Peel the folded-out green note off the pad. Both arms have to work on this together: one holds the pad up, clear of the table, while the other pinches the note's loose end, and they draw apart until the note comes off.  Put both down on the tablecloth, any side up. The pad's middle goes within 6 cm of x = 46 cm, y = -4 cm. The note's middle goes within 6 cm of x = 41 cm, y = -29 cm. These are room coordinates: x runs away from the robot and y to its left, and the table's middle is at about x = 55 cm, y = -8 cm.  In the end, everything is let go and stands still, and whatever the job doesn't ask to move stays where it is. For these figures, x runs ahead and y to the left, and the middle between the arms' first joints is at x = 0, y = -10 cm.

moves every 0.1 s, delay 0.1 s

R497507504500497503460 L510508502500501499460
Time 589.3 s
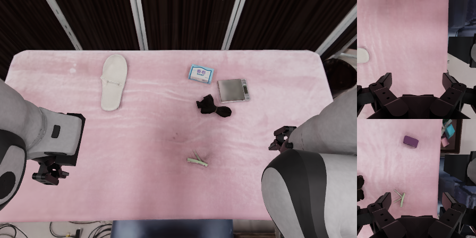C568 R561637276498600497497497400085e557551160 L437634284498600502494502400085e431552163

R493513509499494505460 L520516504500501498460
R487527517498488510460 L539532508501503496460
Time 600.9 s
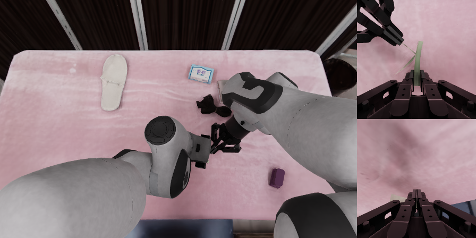C568 R533694301449578463568510428001e553558243 L515694297526596505479511403010e454552231

R511500509 L487500501
R516500512 L482500501
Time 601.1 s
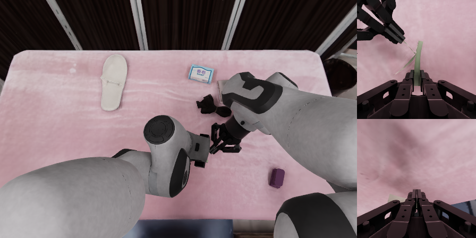C568 R533694301449578462568510428001e553558243 L514694297526596505479511403010e454552231

R521500514 L470501503
R523502515 L460501505
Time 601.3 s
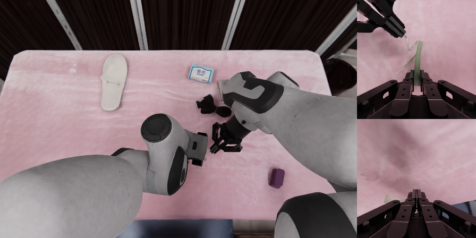C568 R535694303450578463568510428001e554558243 L511694299526596506479511403010e453552232

R521503512 L459501503
R520506510 L456502504
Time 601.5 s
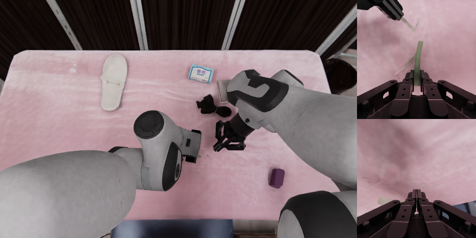C568 R538693304450579464568510427001e555558243 L505695302526596506479512403010e451552233

R520509509498499502499 L457501503
R518511508498499502499 L462500502
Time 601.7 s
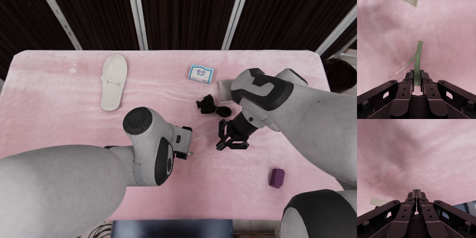C568 R540693304450579465567510426001e556558243 L498696305525597507479512403010e449552234

R518516508498498502499 L461502503
R519520507498498503499 L460505505
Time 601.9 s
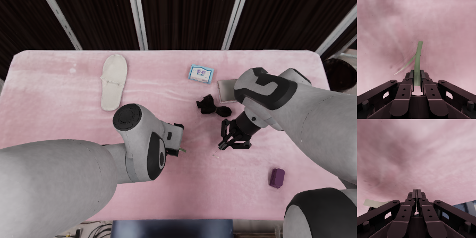C568 R542693305450579465566509426001e556559243 L493696307525597507478512403010e448552235

R517522507498497503499 L464506504
R515523506499497503499 L468510504
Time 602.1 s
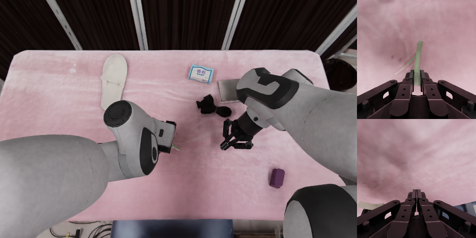C568 R544695305450579465566509426001e557560244 L486697310525597507478512403010e446552236

R512522506499497502499 L475512503498500498490
R510521506499498502499 L481513503498500497490
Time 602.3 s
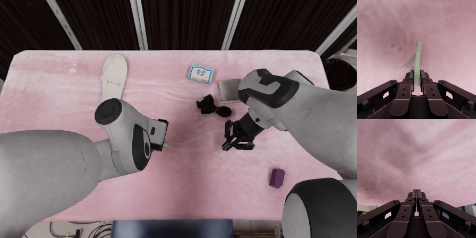C568 R545697304449578464567509426001e557561246 L481699311524597506478512403010e445553238

R509519507 L486512504498500497490
R508518508 L490510504499499497490
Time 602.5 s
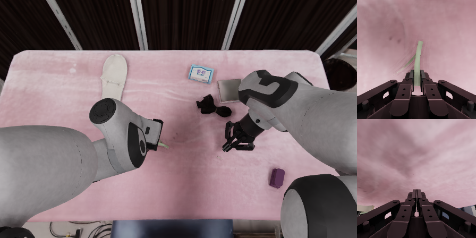C568 R545698304450578463567509426001e557561247 L478701312525597506478512403010e444554240

R508517509 L495507503
R508518509 L498506501
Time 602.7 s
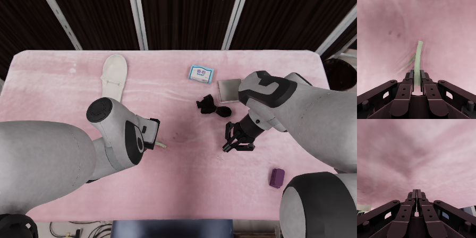C568 R546699304450578463567508426001e557562247 L476703313525597505478511403010e443555241

R507520509 L500506499
R507522509 L500507499
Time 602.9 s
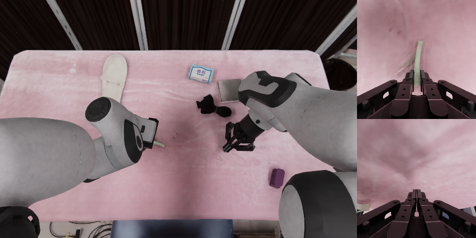C568 R546699304450578463567508426001e557562248 L476704313525597505478511403010e443555242

R507523509 L500507499
R506524509 L500508500
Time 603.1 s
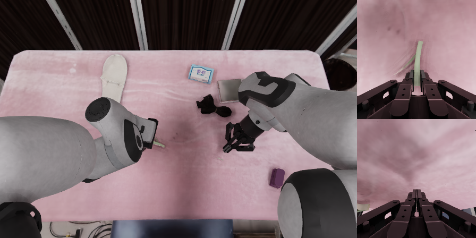C568 R546701304450578462567508427001e557563249 L476705313526597505478511403010e443556243

R505522509 L501506500
R505519510 L502504499
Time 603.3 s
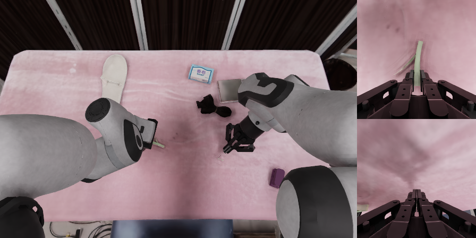C568 R547702303450578462568508427001e557564249 L475706313526597505478510403010e443557245

R504516510 L502501499
R503514511501499503499 L503499499
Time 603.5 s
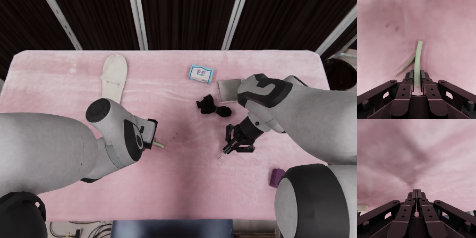C568 R547703303450578462568507427001e557564250 L475707313526597505478510403010e443557245

R503513511501499503499 L502499498
R503513510 L502499498
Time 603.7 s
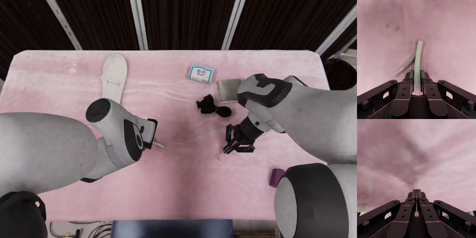C568 R547703304450578462568508427001e557565250 L475707314526596505478511403010e443557245

R502512508 L502499498
R500510505 L501499498
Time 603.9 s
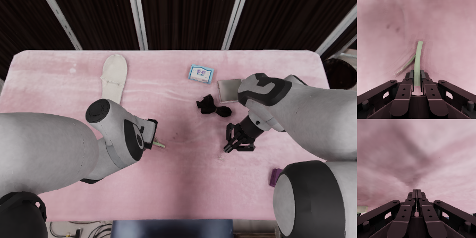C568 R548705305450578462568509428001e558566252 L476707313527596505479511403010e443557245

R498505503
R497500501 L499499498
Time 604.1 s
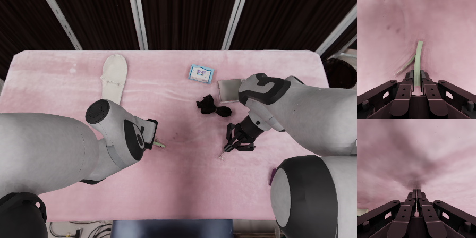C568 R549707306449577462568509428001e558567253 L476707313527596505479511403010e443557245

R500500500 L500500500
hold
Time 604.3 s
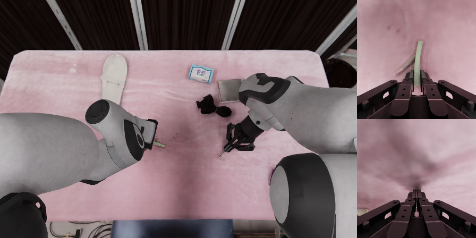C568 R549707306449577462568509428001e558568254 L476707313527596506479511403010e443557245

hold
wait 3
R500500500500500499539 L500500500500500500523
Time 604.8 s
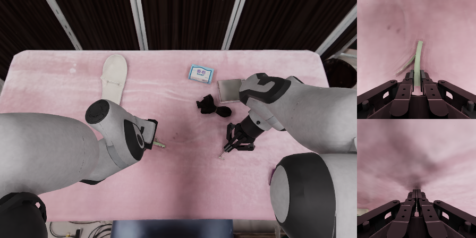C568 R549707306449577462568510428001e558568254 L476707313527596506479511403010e443557245

R500500500500500499539 L500500500500500500523
R500500500500500499537 L500500500500500500523
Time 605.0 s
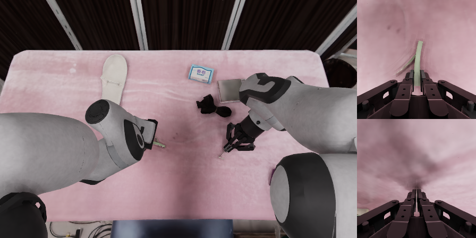C568 R548706306448577462568510428016e558568254 L476707313527596506479511403019e443557245

R501501498500500499524 L500500500500500500514
R502501497500500499512
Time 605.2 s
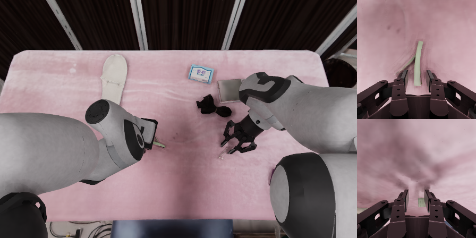C568 R548706307448577462568510427040e558568254 L476707313527596506479511403033e443557245

R502501497
R502501497
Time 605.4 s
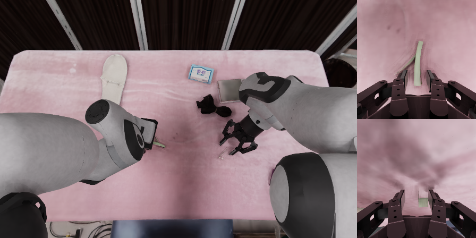C568 R548706307448577462568510427040e558568254 L476707313527596506479512403033e443557245

R502501497
R502501497
R502501497
R502501497
R502501497
R513483506 L495481499
R525466514 L489462497
R536449523 L484443496
R539432529 L480428492
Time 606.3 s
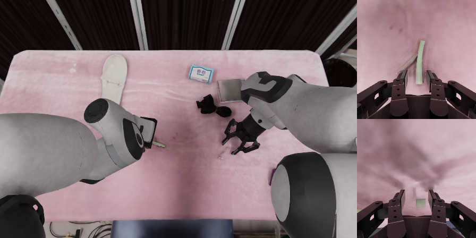C568 R553704309450578462569510428040e559568253 L475703315528596507479513403033e442555242

R527440524 L482440487
R513455514 L487458483
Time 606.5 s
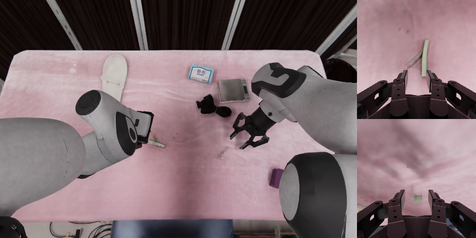C568 R560696313449578464568510428040e562566252 L473693317529595507480514403033e441551235

R501473505 L491479480
R495484499497499500500 L494493481497500502500
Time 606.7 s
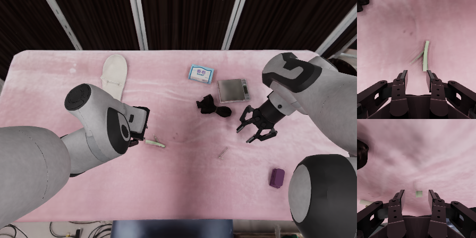C568 R562693315449578465568511427040e563566251 L472688316529595509480515403033e440549231

R494487497496499500500 L495498484496500502500
R494487498497499500500 L496498487497500502500
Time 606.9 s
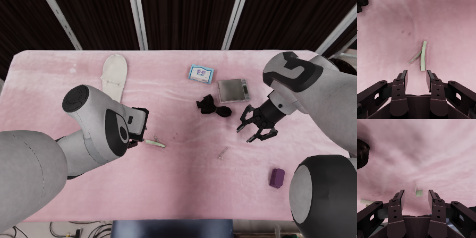C568 R561693314449578464568511427040e563565251 L472689315529596507480514403033e440549230

R495487500 L496496491
R498489502 L497494494
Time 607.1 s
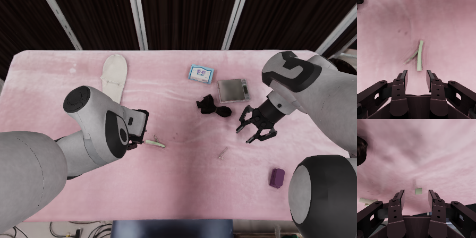C568 R560692314449577462568509428040e562565251 L471689313528596506480512403033e440548229

R500491501 L499494496
R501495500 L500495498
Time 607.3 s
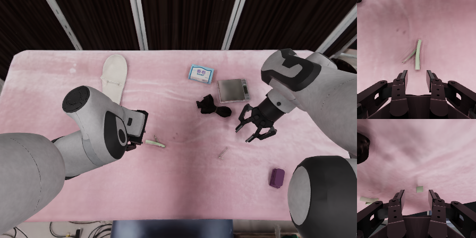C568 R560690315449577462569509428040e562565251 L470688313527596506480511403033e440548228

R501498499 L501497499
R501500498
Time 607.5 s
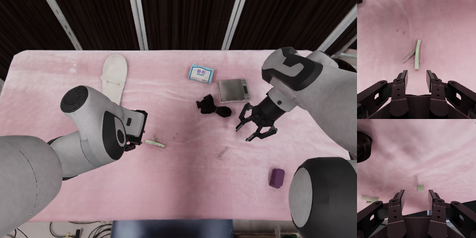C568 R560689315449577462569509428040e562565250 L470687312527596506480512403033e440548227

R501501498 L501502500
R501501498 L501502501
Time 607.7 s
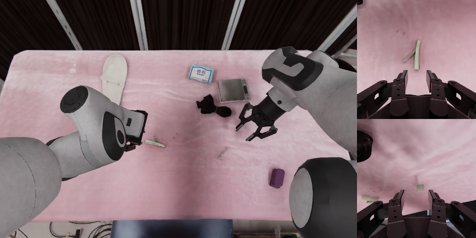C568 R560689315449577462569509428040e562565250 L471687312527596506480512403033e440548227

R501501498 L500502501
R501502498 L500502502
R500502498 L500502502
R500502498 L500502502
R500501498 L500502502
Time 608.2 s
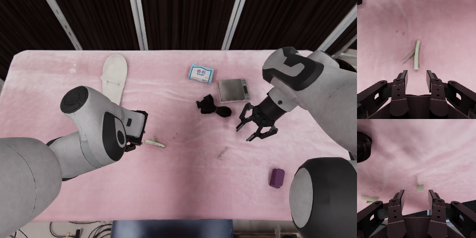C568 R560689315449577462568509428040e562565250 L471687312527596506480512403033e440548227

L500502502
L500502502
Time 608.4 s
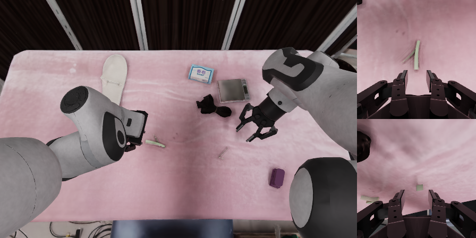C568 R560689314449577462568509428040e562565250 L471687312527596506480512403033e440548227

L500502502
L500502502
L501502502
L501502502
L501502502
L501502502
L501501502
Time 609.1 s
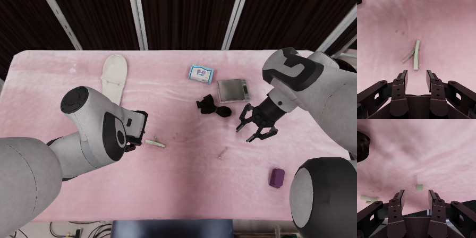C568 R560689314449577462568509427040e562565250 L470687312527596505480511403033e440548227

L501500503
L501500503
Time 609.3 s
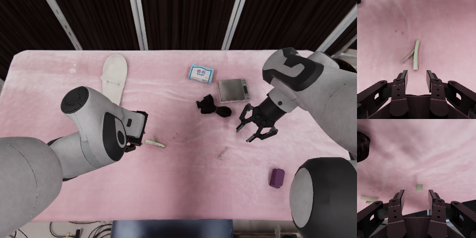C568 R560689314449577462568509428040e562565250 L471688312527596505480511403033e440548227

L501499503
L500500502
hold
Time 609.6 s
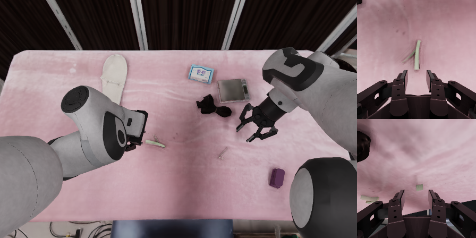C568 R560689314449577462568509428040e562565250 L471687312527596506480512403033e440548227

done
